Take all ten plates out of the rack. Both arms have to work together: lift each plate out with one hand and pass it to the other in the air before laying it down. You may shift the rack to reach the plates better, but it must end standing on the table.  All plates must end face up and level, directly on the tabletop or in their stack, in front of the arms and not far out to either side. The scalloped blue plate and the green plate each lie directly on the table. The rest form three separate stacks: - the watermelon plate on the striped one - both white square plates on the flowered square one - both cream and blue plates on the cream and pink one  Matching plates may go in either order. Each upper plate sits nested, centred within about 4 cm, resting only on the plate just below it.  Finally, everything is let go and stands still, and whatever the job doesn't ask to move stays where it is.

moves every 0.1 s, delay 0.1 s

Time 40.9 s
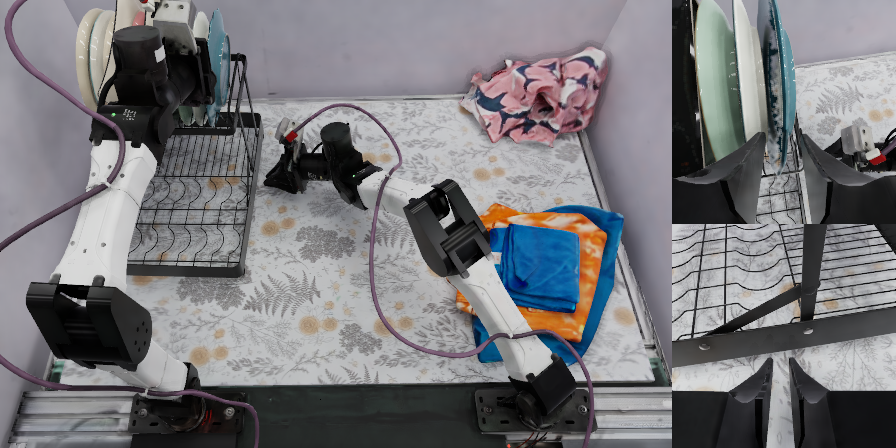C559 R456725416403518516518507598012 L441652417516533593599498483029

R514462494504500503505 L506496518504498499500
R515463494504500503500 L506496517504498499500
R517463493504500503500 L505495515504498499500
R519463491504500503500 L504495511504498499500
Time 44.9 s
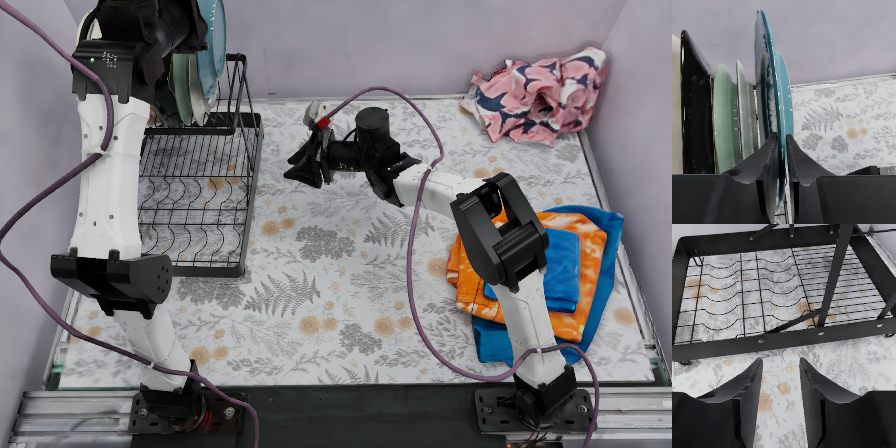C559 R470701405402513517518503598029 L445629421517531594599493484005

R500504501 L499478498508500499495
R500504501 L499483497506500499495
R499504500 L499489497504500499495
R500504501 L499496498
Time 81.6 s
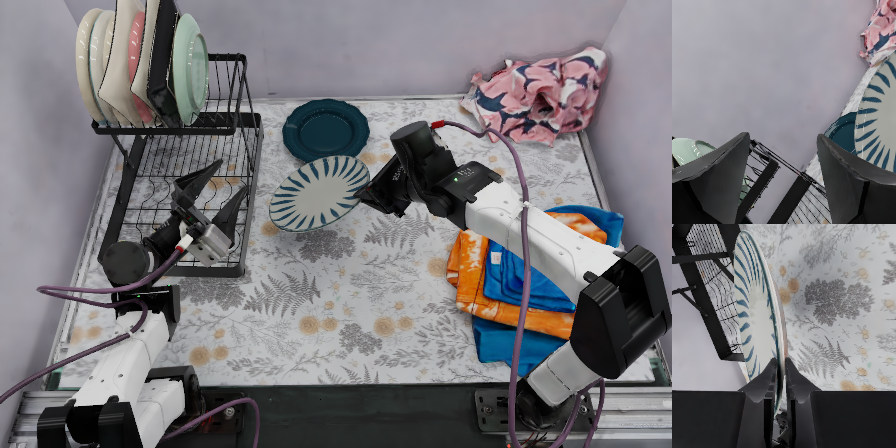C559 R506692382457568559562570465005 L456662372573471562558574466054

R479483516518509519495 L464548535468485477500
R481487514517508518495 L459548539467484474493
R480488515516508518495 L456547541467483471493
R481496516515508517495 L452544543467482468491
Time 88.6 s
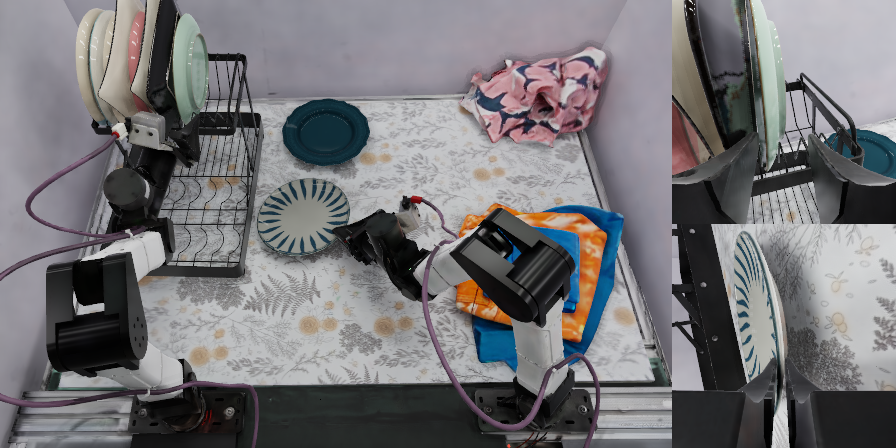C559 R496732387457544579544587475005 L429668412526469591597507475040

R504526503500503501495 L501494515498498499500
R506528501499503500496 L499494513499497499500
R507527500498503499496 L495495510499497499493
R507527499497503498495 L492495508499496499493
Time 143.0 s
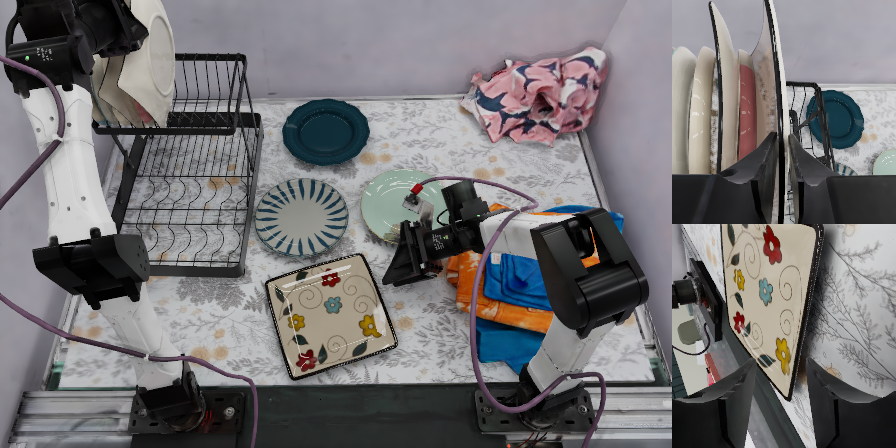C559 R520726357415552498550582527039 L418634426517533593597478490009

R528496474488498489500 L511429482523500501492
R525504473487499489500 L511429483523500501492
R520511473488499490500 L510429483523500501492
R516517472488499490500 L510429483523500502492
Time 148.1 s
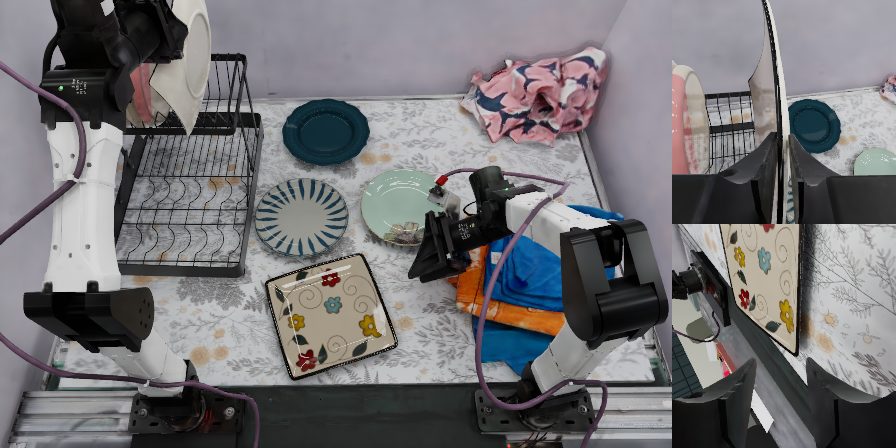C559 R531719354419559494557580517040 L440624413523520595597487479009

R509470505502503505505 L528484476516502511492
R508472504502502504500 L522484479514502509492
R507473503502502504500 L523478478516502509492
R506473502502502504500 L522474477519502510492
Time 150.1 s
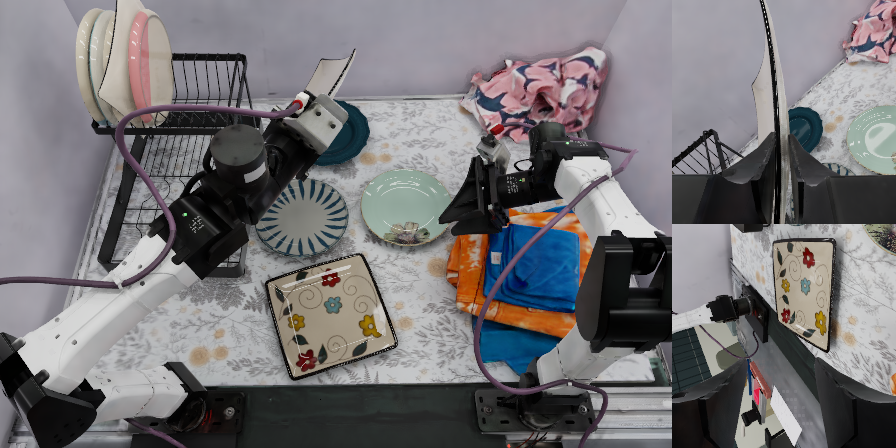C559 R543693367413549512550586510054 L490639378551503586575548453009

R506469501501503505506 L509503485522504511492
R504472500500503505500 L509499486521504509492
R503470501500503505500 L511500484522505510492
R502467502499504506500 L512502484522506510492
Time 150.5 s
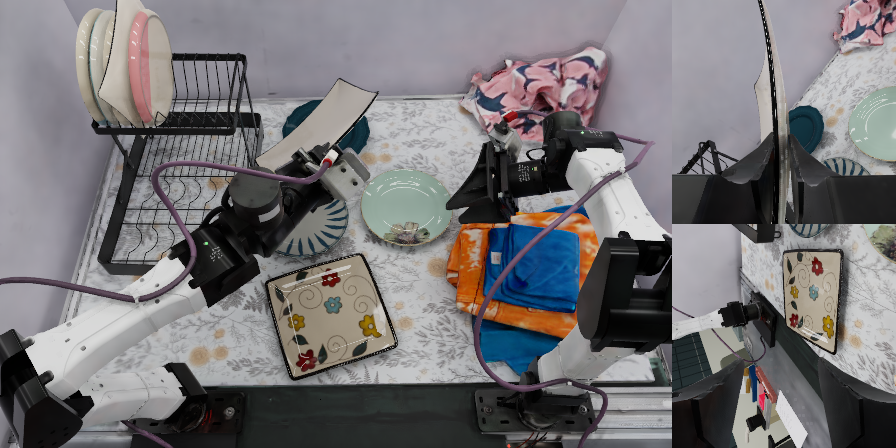C559 R545687370413546515548587510059 L496650373558502582563562453009

R501467502499504506500 L511500484521505509492
R500467502498504506500 L512503484521506510492
R498467501498505506500 L513505484522506511492
R498470500498504505500 L510499487520505509492
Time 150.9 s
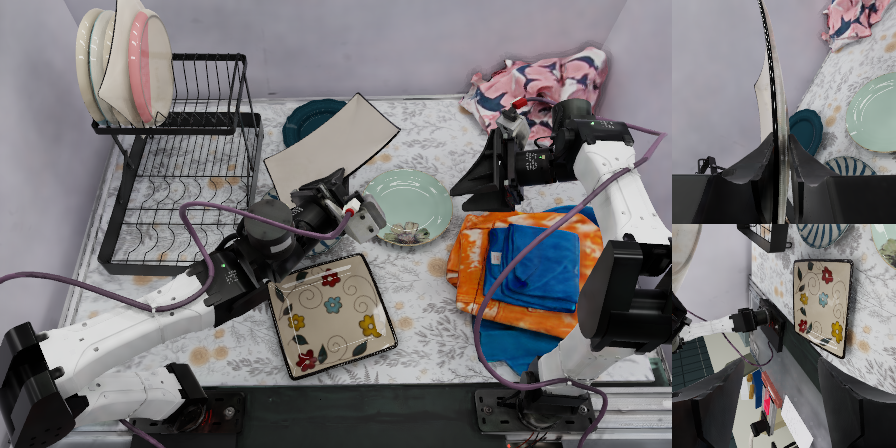C559 R546680372412543519546588510059 L501659368564501576551574456009

R497470500498504505500 L513503486520506510492
R497468501499504505500 L515505485520506510492
R497468501500504505500 L516507486520506510492
R497472500500503505500 L517512487518506511492
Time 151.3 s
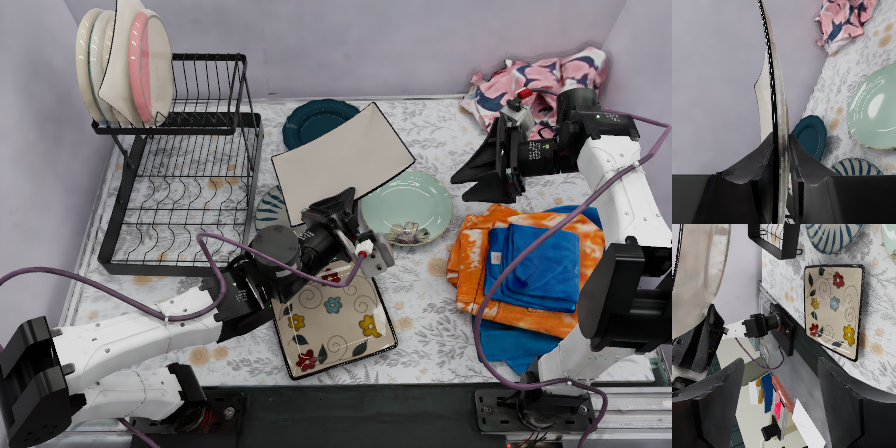C559 R545674374412542521544590506059 L505665363570500571540583461009

R497476499501503504500 L515511491517505511492
R497478498502502503500 L512508493516504509492
R498479498503502503500 L510503494515504507492
R498479497503501502500 L509500494514503506492
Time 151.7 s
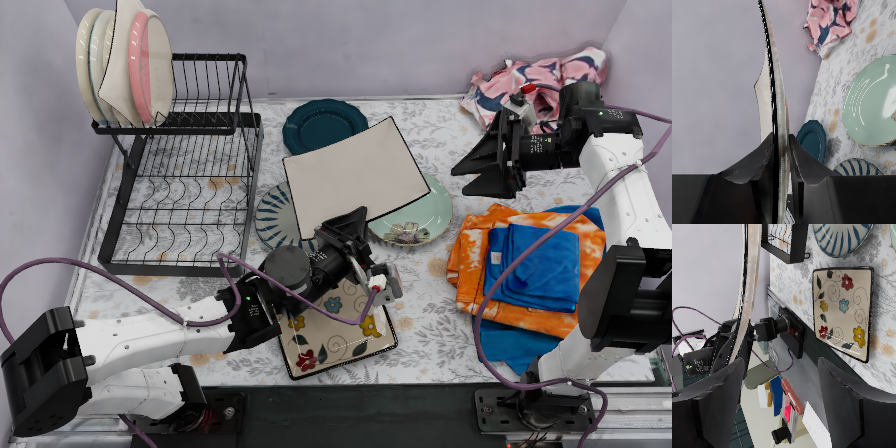C559 R545672375411540522542591503059 L509673359574502567528590466009

R498480497504501502500 L508497495512503504492
R498481497504500502500 L507496496511502504492
R498483496503500502500 L506497497510502504492
R497482496503500502500 L505499498510502504492
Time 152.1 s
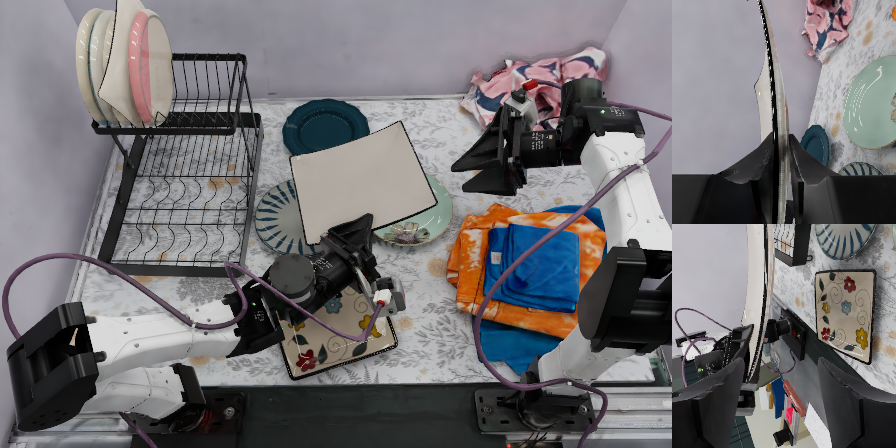C559 R545670376411540523542591503059 L511675357576501565524592470009

R497482496503500502500 L505501497510502504492
R497483496503500502500 L505502497510502504492
R498484496503501502500 L505499498509502504492
R498485495503500502500 L504495499508501503492
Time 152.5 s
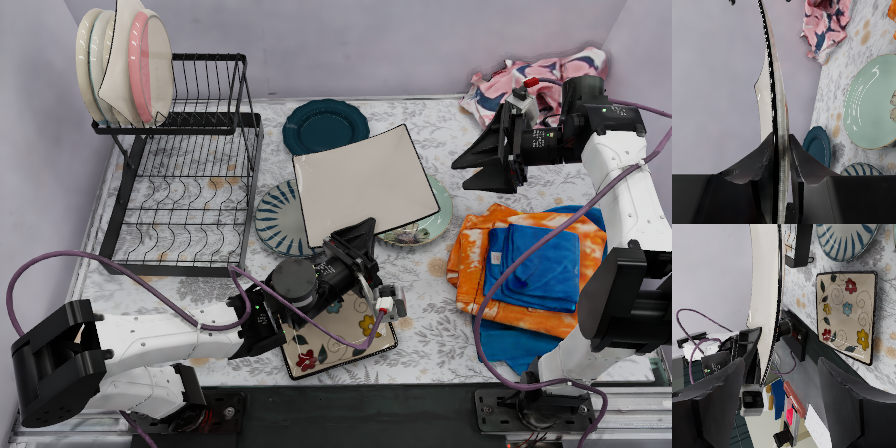C559 R545669376411540524542591503059 L512677356577502564521594472009

R499486495503500502500 L502492500508501502492
R498486495503500502500 L501492500507500501492
R498486495503500502500 L501492500507500501492
R498487495503500502500 L501492500507500501492
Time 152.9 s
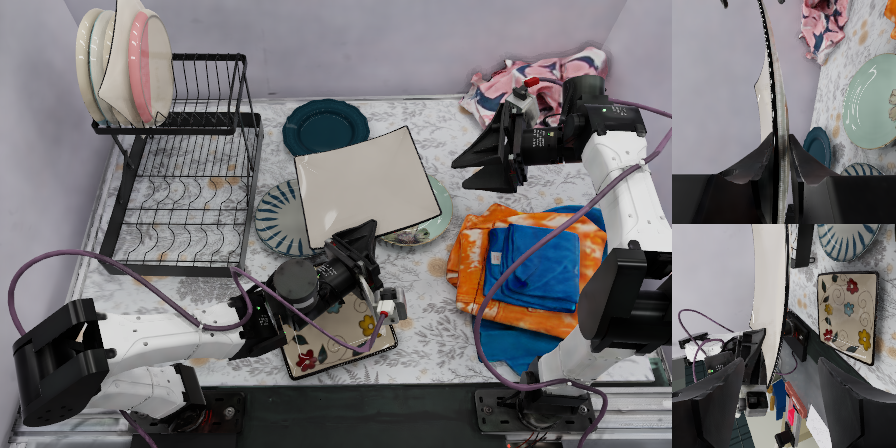C559 R545668376411539524541591503059 L513678356578502563520594473009

R499490497 L501493501506500501492
R500495499 L501495501505500501492
L501498501503500501492
R500502502
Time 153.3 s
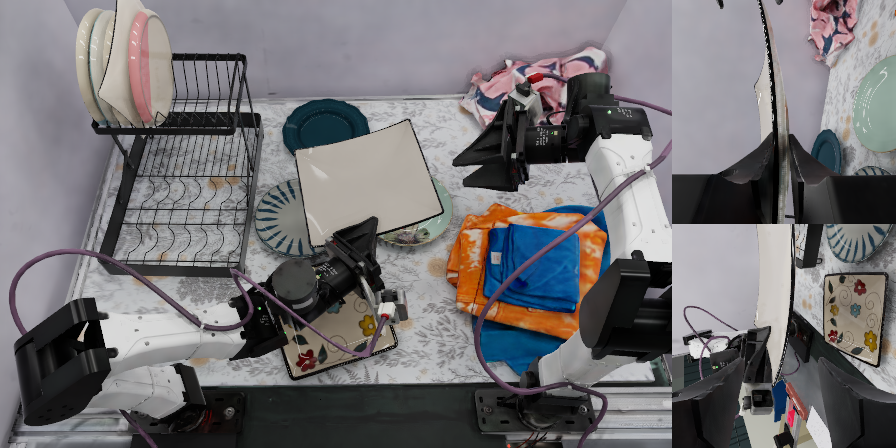C559 R544665374411537525539592505059 L513676356578499563519596478009

R500502501
R500502501
R501502501
R501502501
R500502501
R500502501
R500502501
R500502501
R500502501
R500502501
R501502501
R501502501
R500502501
R500502501
hold
R494506503498500499500
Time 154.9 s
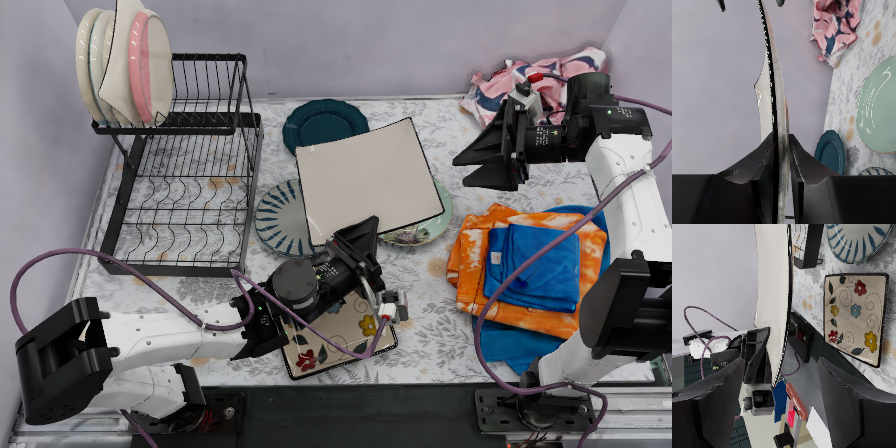C559 R544665375411537525539592505059 L513675356578498563519596479009

R486509505497499499500
R478514508495499499500
R471520510493499498500
R479520509493500498500
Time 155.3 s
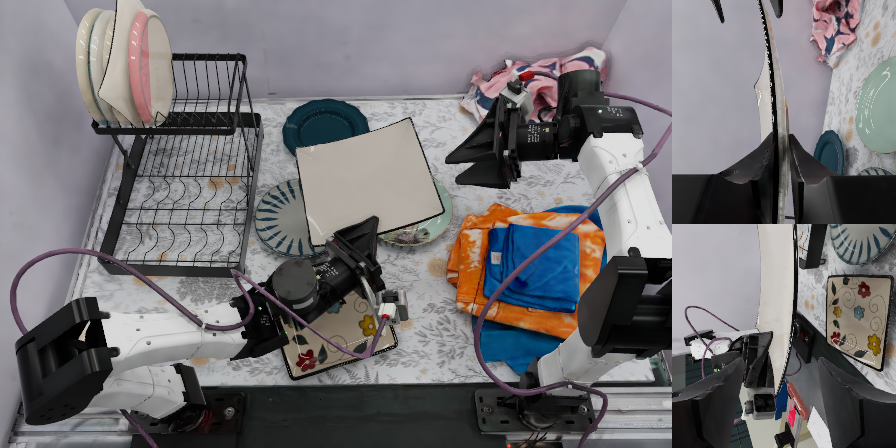C559 R540666376410536523539592505059 L513675356578498563519596479009

R481520510494502497494
R484518510496503497494
R484518508497503497495
R483517506498502498494
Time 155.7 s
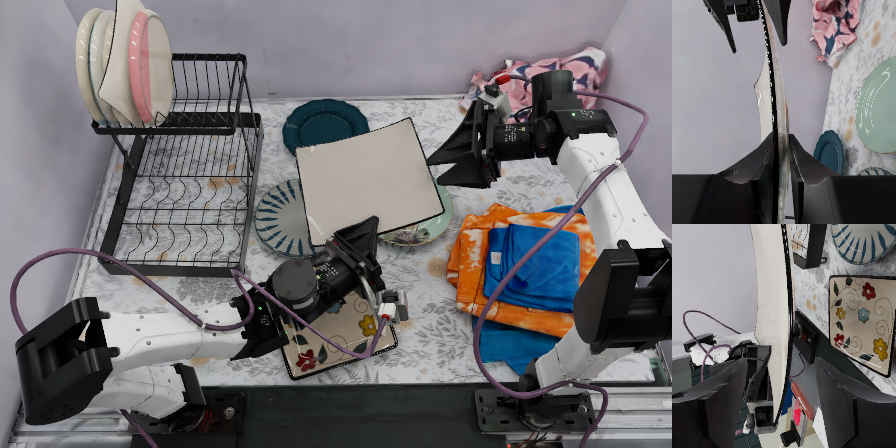C559 R534669378410538520539592502054 L513675356578498563519596478009

R486515507498502498494
R489514507499503498500
R490512506499503498500
R492513505499503498500
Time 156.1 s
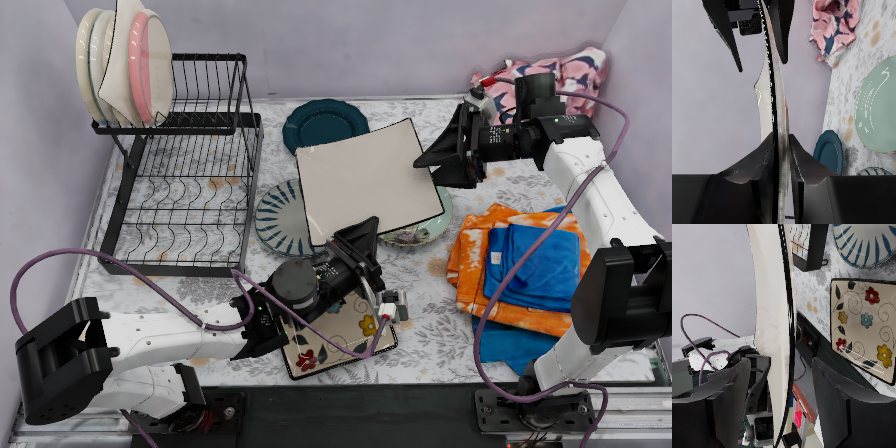C559 R530672379410538520539592501049 L513676356578499563519596478009

R492512504499502497488
R492511504499502497488
R492512503499502497491
R495511503499502498482
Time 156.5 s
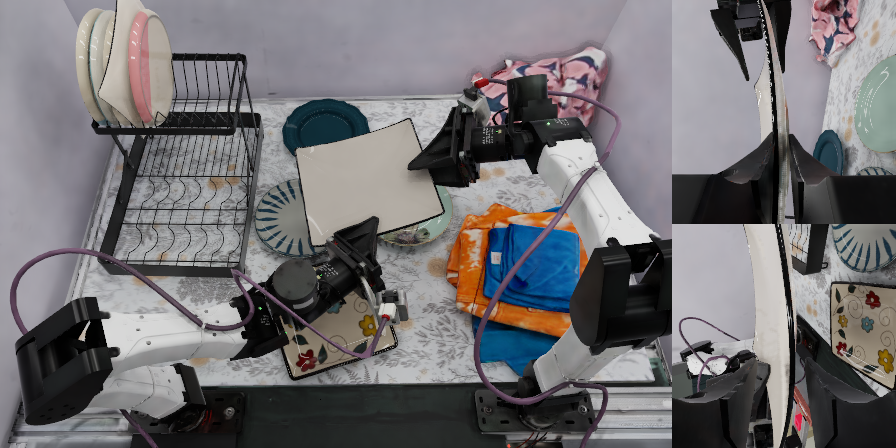C559 R527673380410538520539592501038 L513676356578499563519596478009

R497510502499502498482
R499510502498502498487
R499509501
R499508501
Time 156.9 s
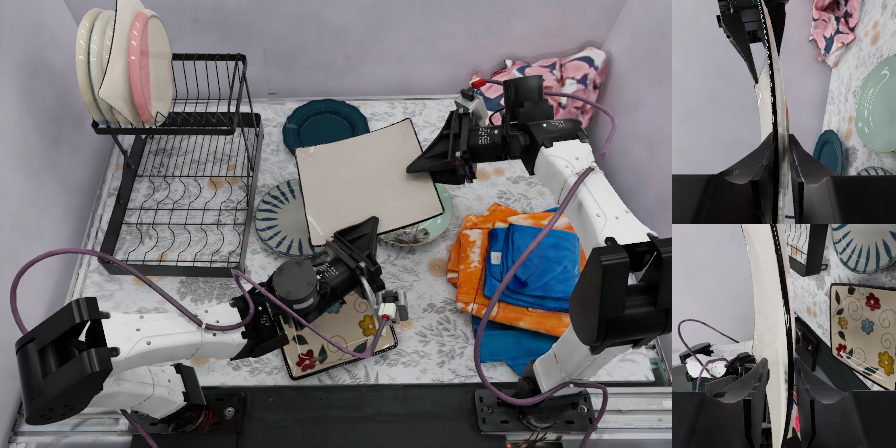C559 R526673380410539520540592501020 L513676356578499563519596478009

R499508501
R499508500
R500507500499501498486
R500504500500501499486
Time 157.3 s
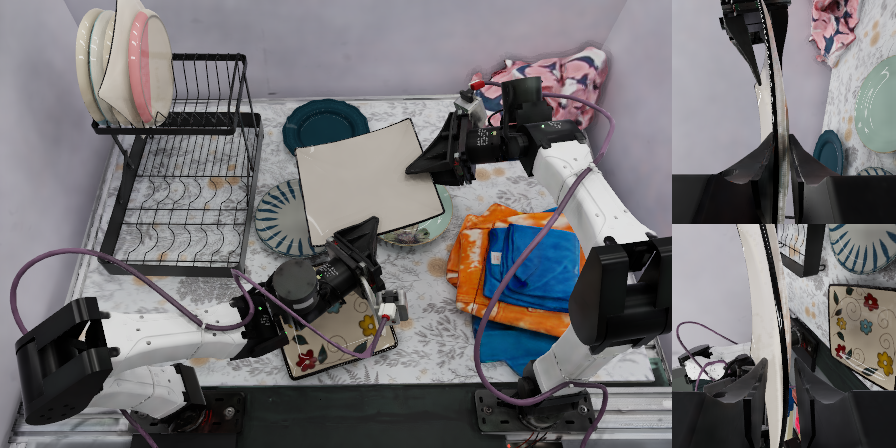C559 R526675381411540521540591499018 L513676356578499563519596478009

R501501500500500499484
R501500500501500500492
R501499500501500500492
R501499500501500500492
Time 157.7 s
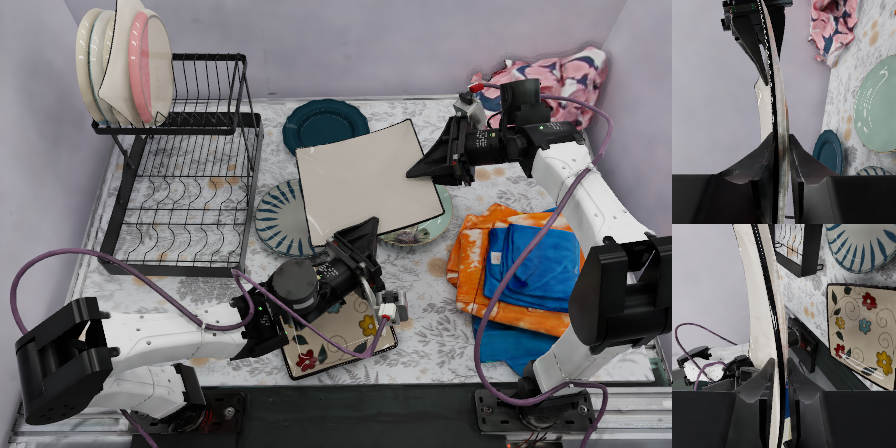C559 R526675380411540521541591499009 L513676356578499563519596478009

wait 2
R500499500 L500500500500500499514
R500498500 L500502500500500499505
R500497500 L500504499500500499521
R499493500 L501509499499500500512
R499491500 L499510498499499500529
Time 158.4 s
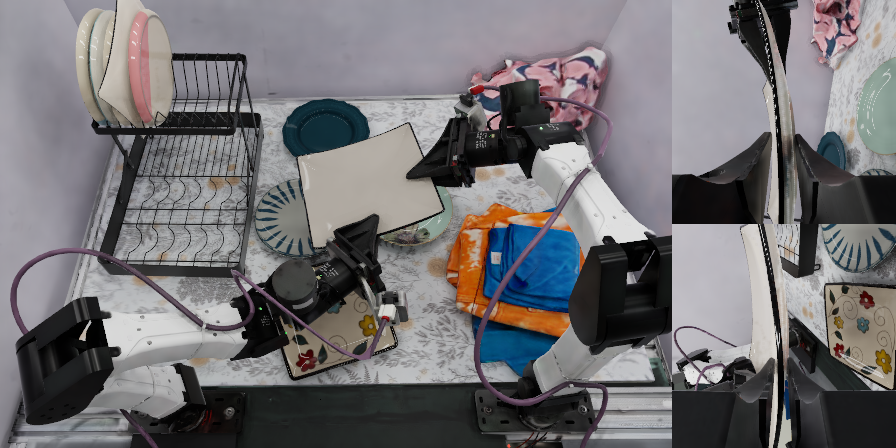C559 R526677380412542521542591496009 L514675356578497562519596480024

R498488500503498501492 L498516497497499501518
R497486500503498502492 L487518489496500502520
R496483500504497503492 L477524481495500504508
R496480501505497504492 L466524474495499504510
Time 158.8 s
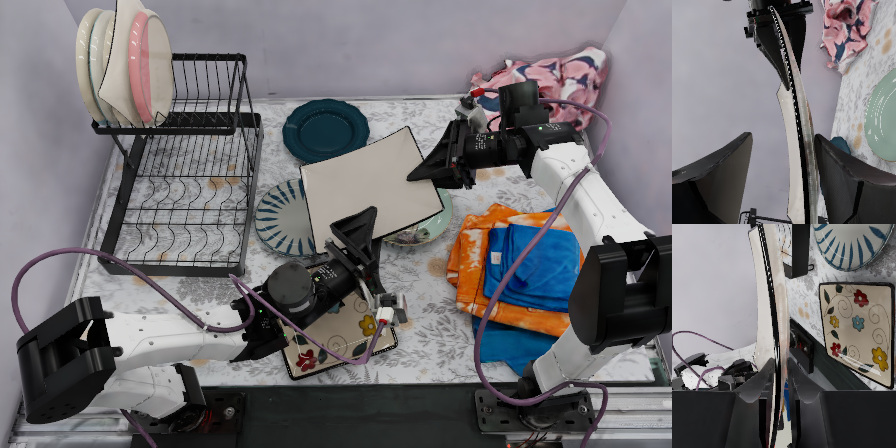C559 R527679381413545522545589494009 L513673354579492561523596483053

R495476499505496505492 L461524471494498505505
R495474498505496506492 L467527479493497507500
R495473499506496506492 L466533482492495509505
R494471498505495507492 L467545483490495513505
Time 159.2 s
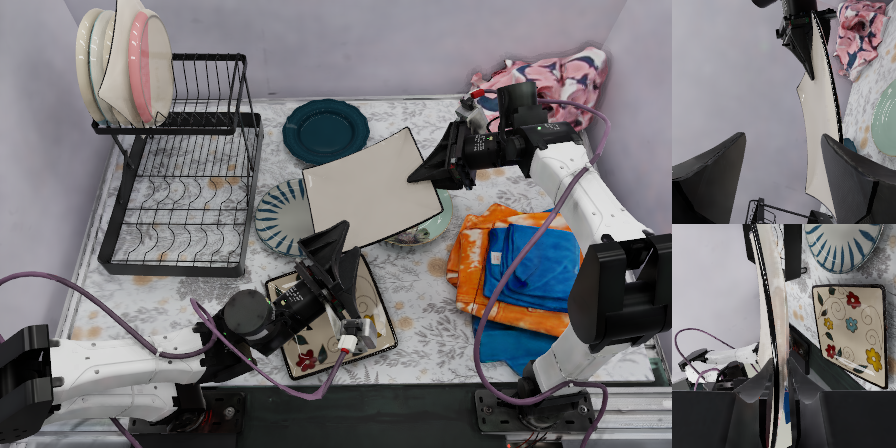C559 R527680381415548523547588493009 L502666344579481559532594487061

R493469496504495509492 L472560483488496519500
R493468494504494509492 L468559490486495518500
R493468493505494509492 L464557499485493516500
R493468493504494510492 L475560504485494517500
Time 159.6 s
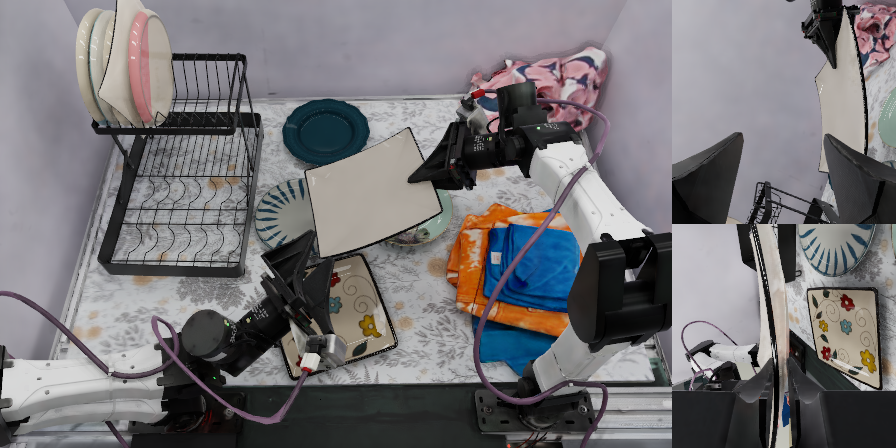C559 R528681382416549524549587494009 L491663338576476560539591487065

R494472490505493509492 L478559514482493514500
R496476486505492509492 L481557524480492511500
R497478484505492509492 L482557527479492510500
R500486477505491509492 L478548526478494505500
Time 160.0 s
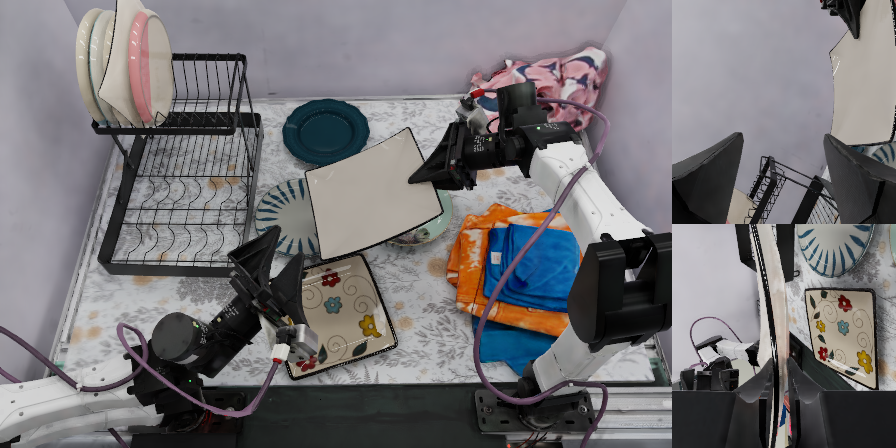C559 R528682382416549523550587496009 L479662342569474568546588487065

R501491470505490509492 L481545524476497502500
R502488469506489510492 L485545524476498502500
R503483469509489511492 L484540524475498498493
R503480470511489512492 L484534523475500495493
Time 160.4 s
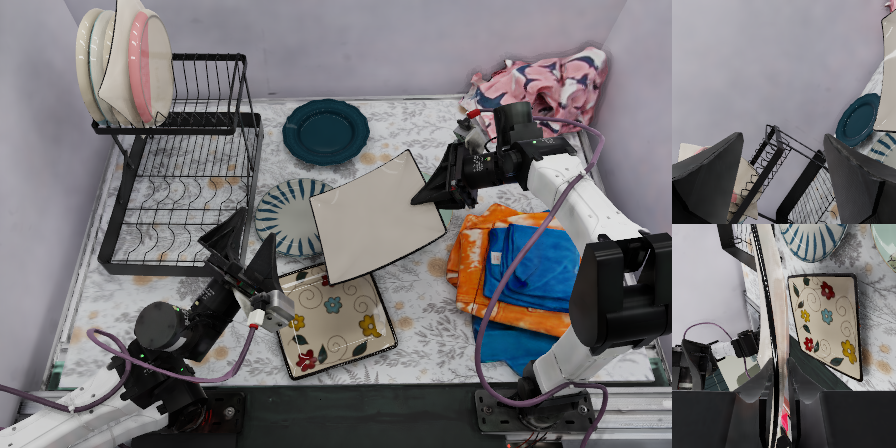C559 R530691376417553519553585496009 L468662350558473577555583487064

R502479470510489512492 L485532522475500494495
R499482469509488513492 L482530524474500492500
R497483470509488514492 L484532524473501490500
R496483470507488514492 L487535524472502490500
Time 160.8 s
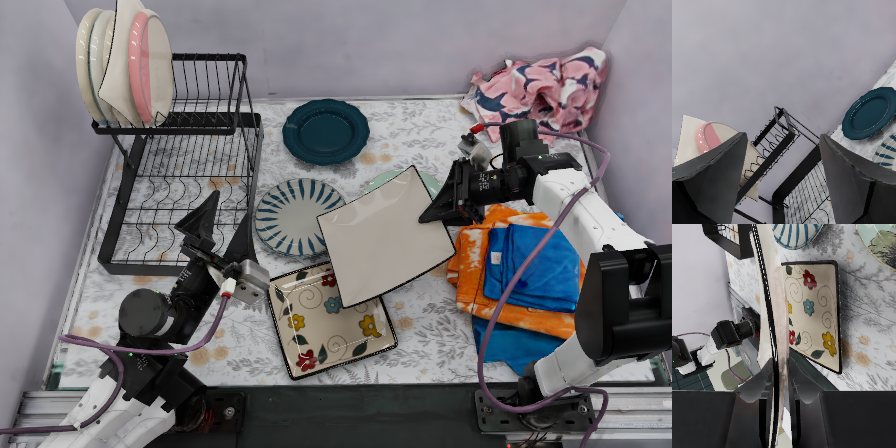C559 R533697370418554517556583502009 L458658356549470582565575489058

R492481472507489515492 L485537528470501489494
R488477476507490516492 L485537529469501486494
R486475478506491516492 L485536527470501486500
R481474479505492516492 L481534529471499483500
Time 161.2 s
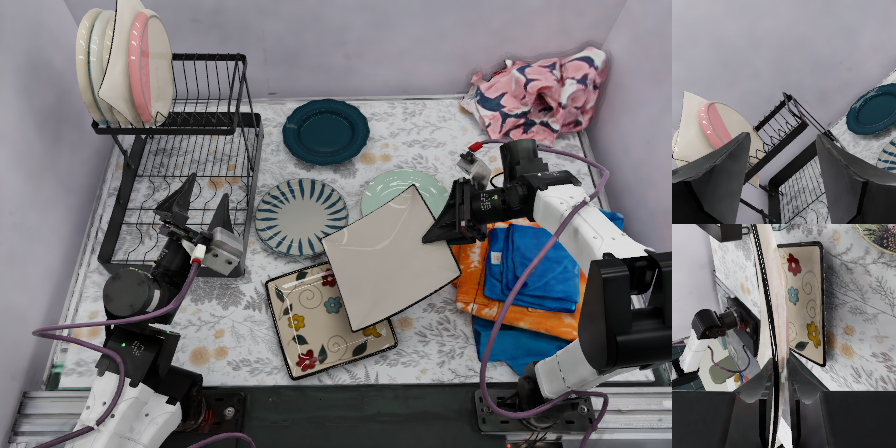C559 R535703364418556515557582506009 L449655363541472587573568487053

R478474482505493517492 L480533529471499480500
R476473483504493517492 L480531527472499480500
R473474482502494516492 L477528528473497479495
R472475484502495516492 L476526528474497477495
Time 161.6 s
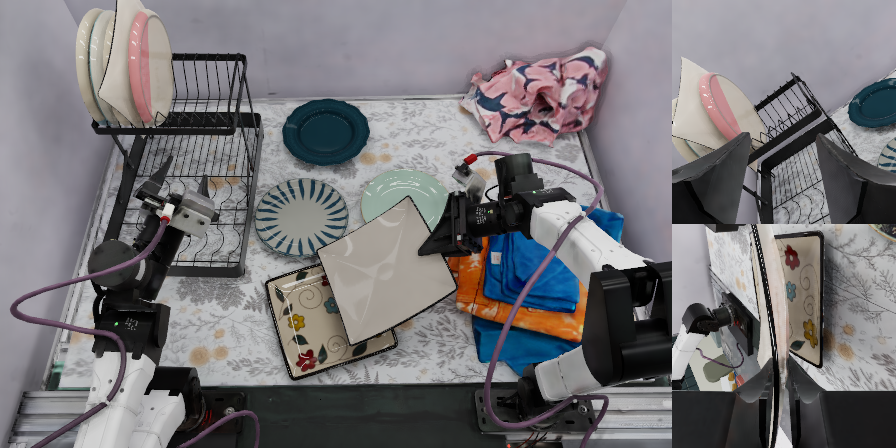C559 R532706360417554515556582510009 L440654371533477592581557485052

R474475485502495515492 L477526526475497478500
R474477485502496514492 L474526528474496476500
R475479488502496513492 L472527529474495475500
R478478491502497512492 L477528524476496477500
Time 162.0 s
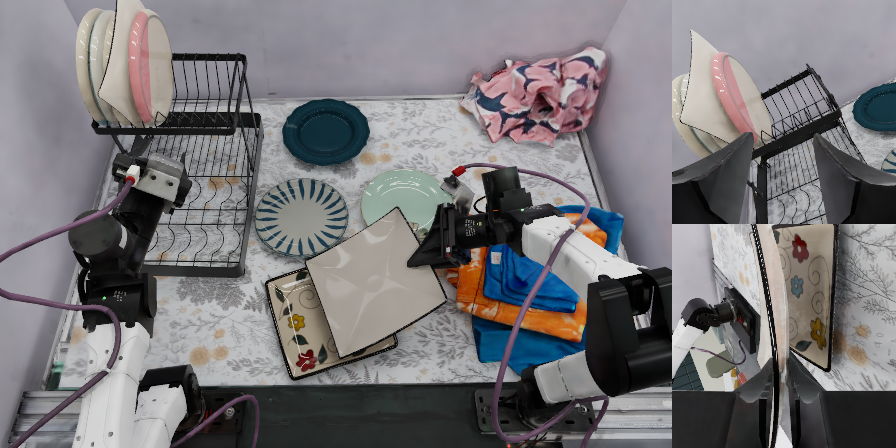C559 R527709355416552513554584510009 L431650379524480595588545487048

R477479490502497512492 L475532525474495476494
R476479491503497512492 L473535525473494474494
R477479491503497512492 L473533524474494474500
R476479491503497512492 L473534524474494474500
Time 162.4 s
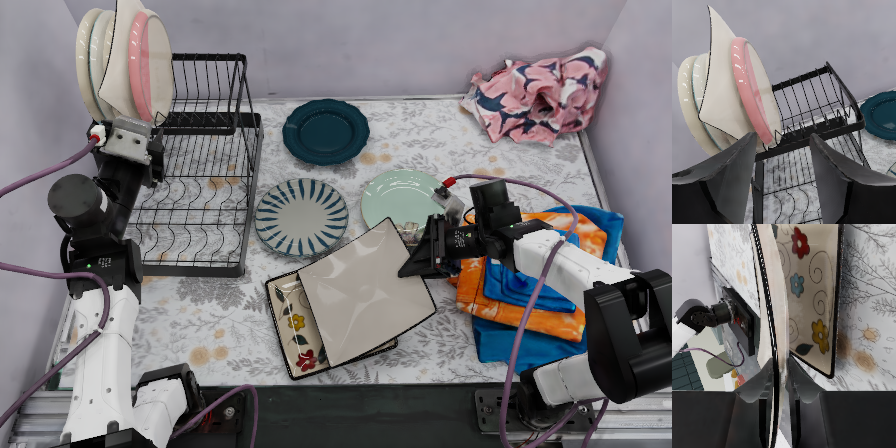C559 R523713352416552513553584510009 L422647387516485598594532490043

R477478493503497512492 L477540524474495475500
R478477494504497512492 L479543523474495476500
R481473497504497512492 L486545516476496479500
R482472498504497512492 L490546513478497482500
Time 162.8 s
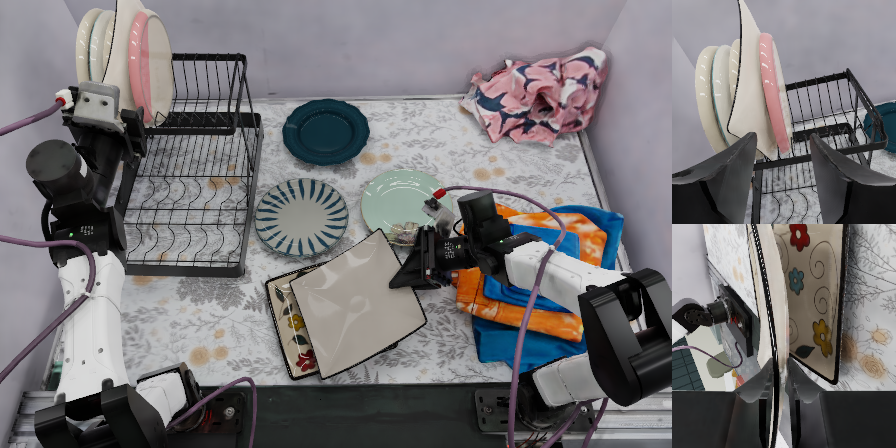C559 R519716349416553512554584509009 L414644394510489599598521493043

R483472499505497512492 L493546512480498484500
R483473498505497512492 L493546514481498485500
R483473497504496512492 L493546514481498485500
R484472498504496512492 L493542512482498486500
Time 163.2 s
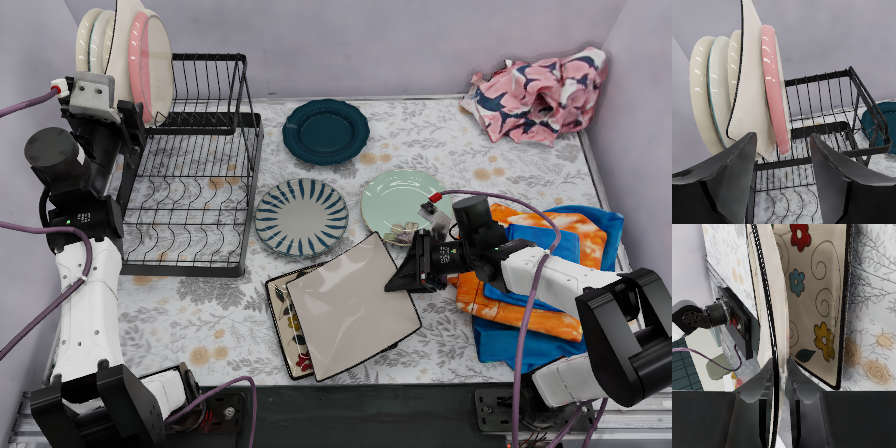C559 R518718348416552513554584509009 L413647398509493599598516492043

R485470499504496512492 L494537508484498487500
R485471500504497512492 L495535507485498488500
R486472499504497511492 L495536508485498488500
R486472498504496511492 L494537510485498488500
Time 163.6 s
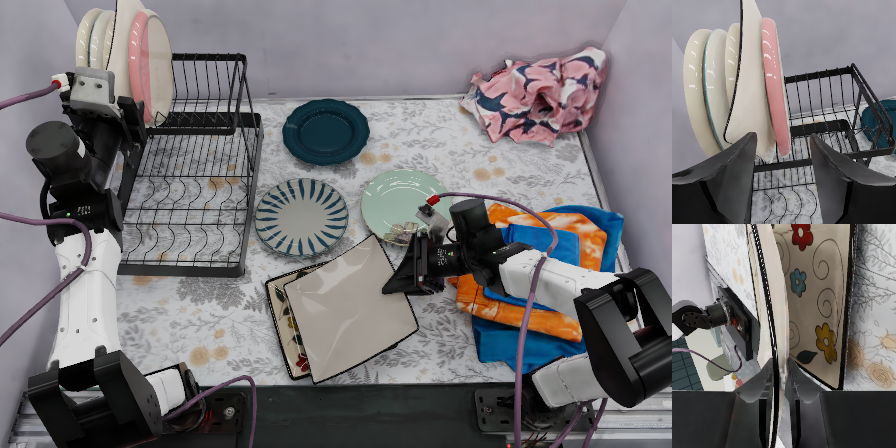C559 R517718347416552513553584509009 L412648401509494599599515492043

R486471499504496511492 L495536508485498488500
R487470501504496512492 L496535505485498488500
R488469501504496512492 L497533502486498488500
R488469501504496512492 L497532501486498489500
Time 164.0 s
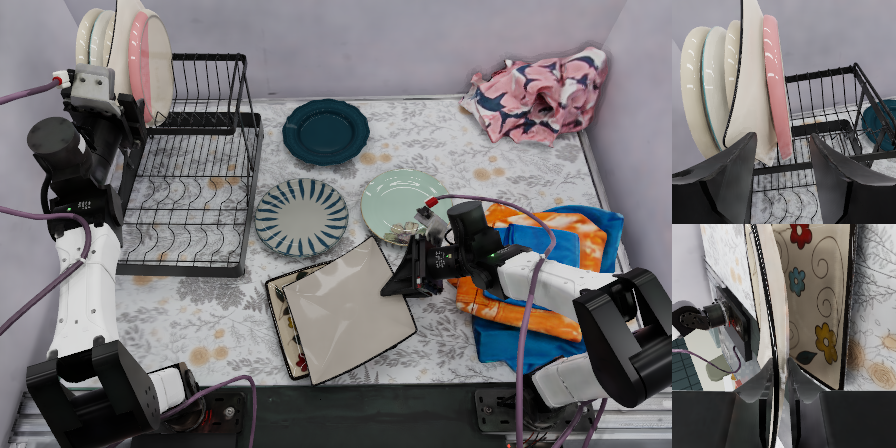C559 R516719347416552513554584509009 L412649402509495599599515492043

R488470501504496512492 L497534501486498489500
R488470501504496512492 L497535501485497489500
R489471500504495511492 L497534501486498489500
R490474498504495510492 L497532500486498491500
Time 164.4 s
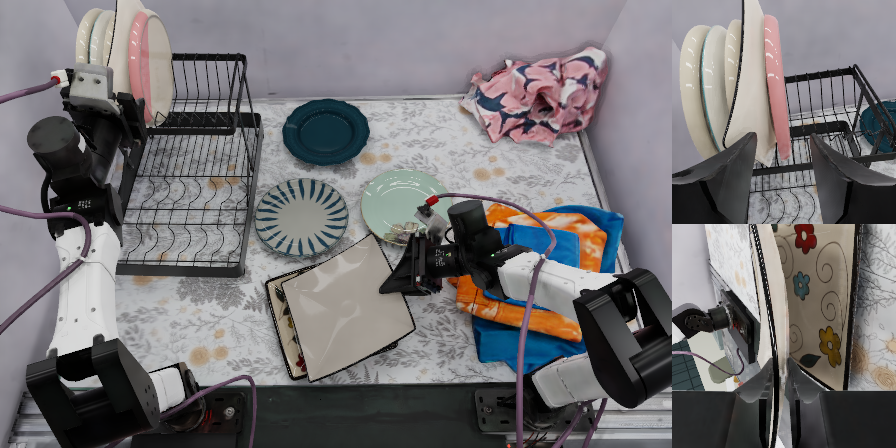C559 R515717348415551515552585509009 L412650403509496600599512492043

R492479496503494508492 L499527498488499493500
R494484496501494507492 L500522497490499495500
R496490497500495504492 L501516497493499497500
R498494499500497502492 L501511498495500499500
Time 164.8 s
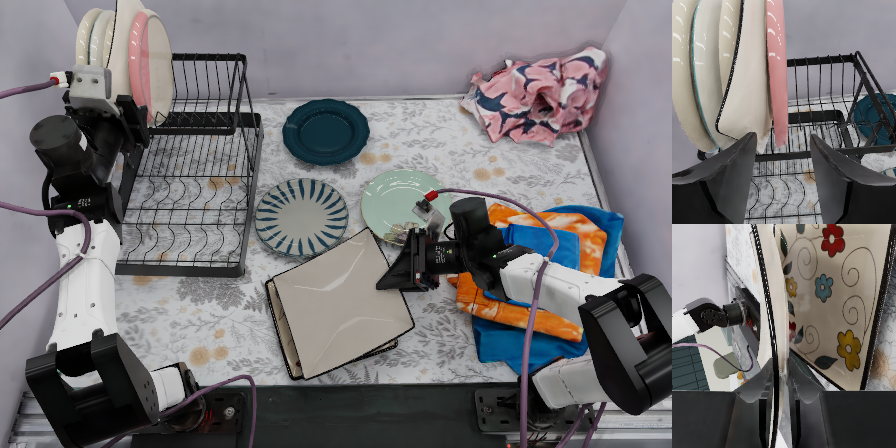C559 R513713347411544513546588512009 L411655403507503600600505493043

R499497502 L501507498497500500500
R500499503 L501503499
R501502502
R501503502 L501498500
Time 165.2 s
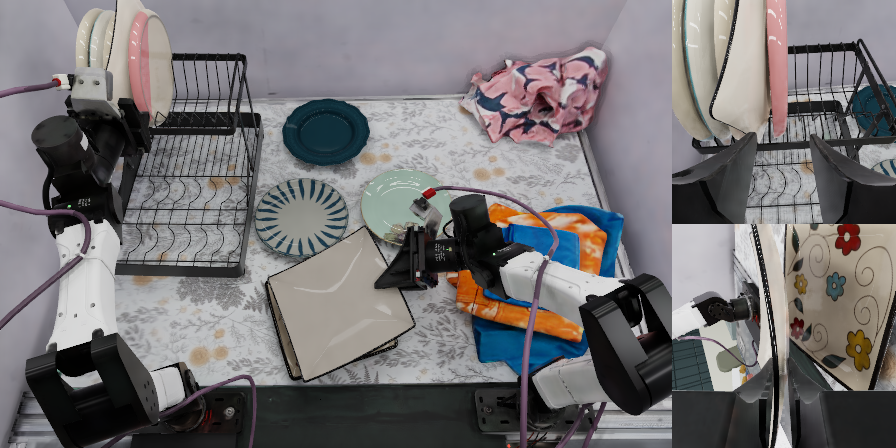C559 R513710347410542511543589514009 L411658403507507600600503493043

R501504501 L501497500
R501504501 L501497500
R502504501 L501498500
R502504501 L501498500
R501504500 L501498500
R501504500 L500498500
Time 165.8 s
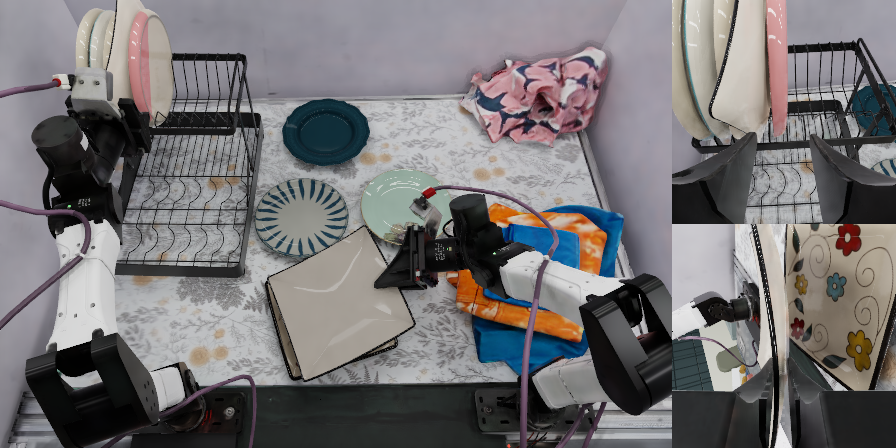C559 R513710347410542511543589514009 L411658403507507600600503493043

R501504500 L500498500
R501503501 L500498500
R500503501 L501497500
R500502501 L500498500
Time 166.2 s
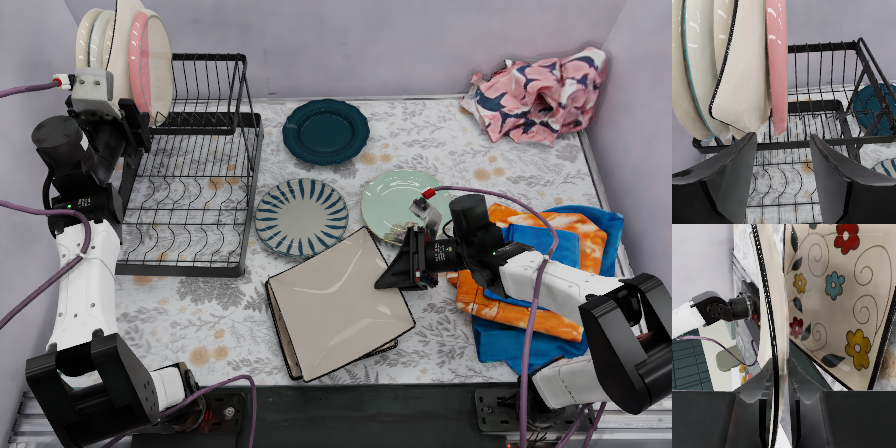C559 R513711347410542511544589514009 L411658403507507600600503493043

R501502501 L500498500
L500498500
hold
hold
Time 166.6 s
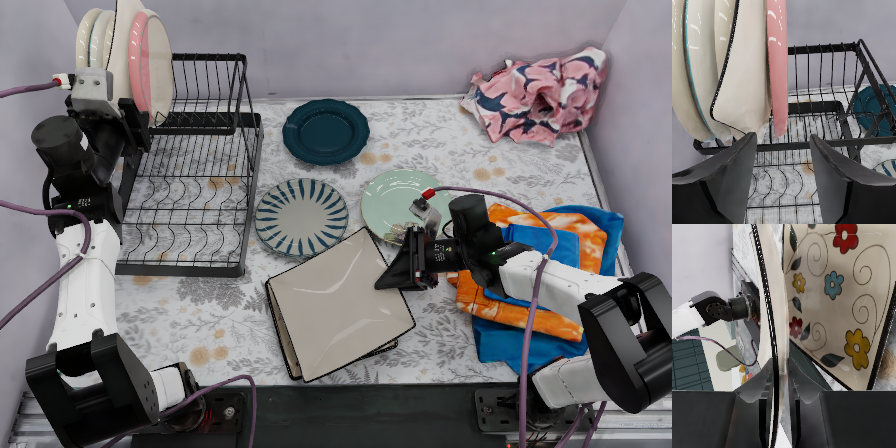C559 R513711347410543511544589514009 L411657403507507600600504493043

hold
hold
hold
hold
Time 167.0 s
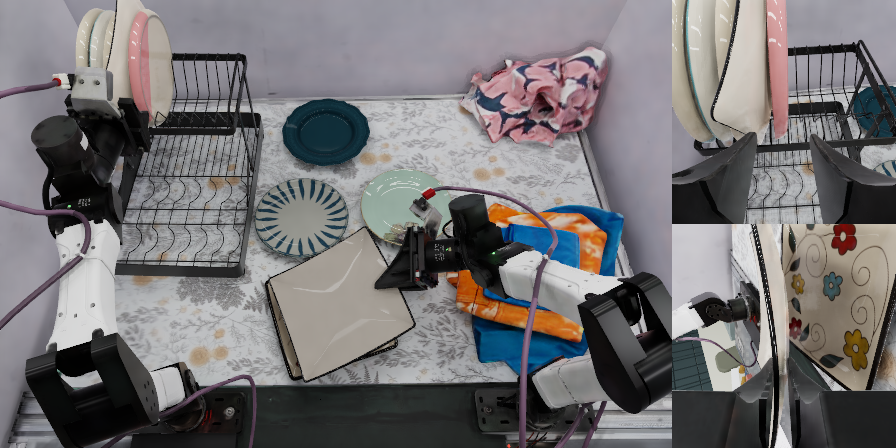C559 R513711347410543511544589513009 L411657403506506600600504493043

hold
R498507500501501502492 L500500503
R495515501502501504492 L500500506
R493526502503502506492 L500501511
R491534501502503508492 L500501516
R492530501503503508492 L500501521500499500500
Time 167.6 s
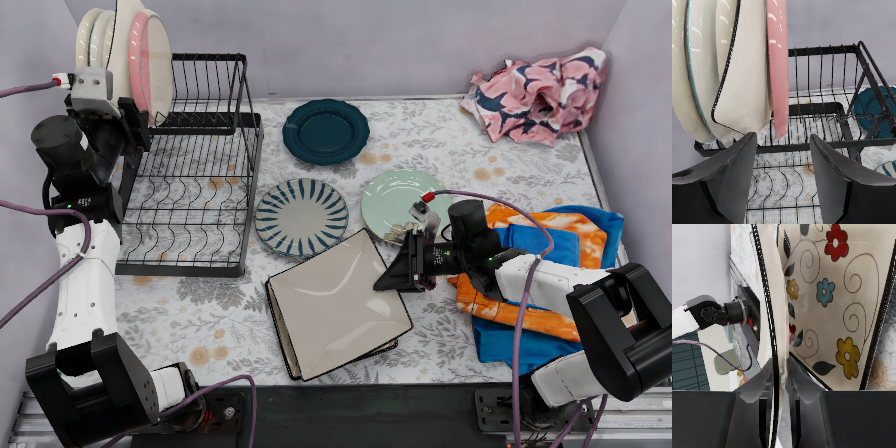C559 R512717347410541513543589514009 L411657403506506600600504493043

R492521503505503508492 L501502522
R494509506507502507492 L500500520
R496506507507502506492 L498499519
R499510503504501504492 L498499518
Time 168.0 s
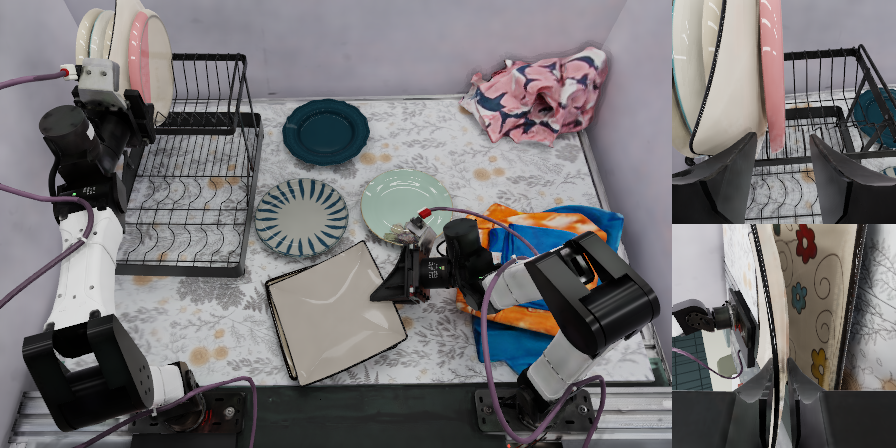C559 R511726348409538514540591514009 L412658408508507599600504492043

R502515500502501503492 L498499518
R504520498 L499500518
R506524497 L499500519
R507526495 L499500519
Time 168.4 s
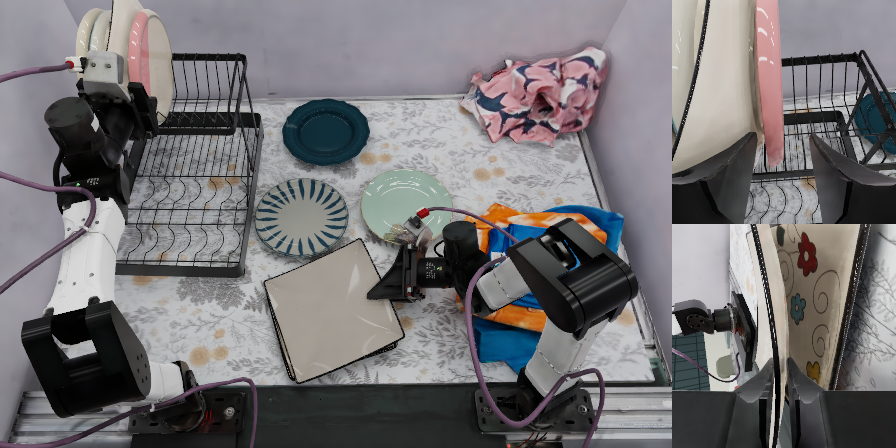C559 R510728349407533515535592517009 L412658412508507599600504492043

R508528495499502497492 L499500519
R508525494499502496492 L499501517
R508522494499502496492 L499501515500497499500
R507517494500502493509 L499501512
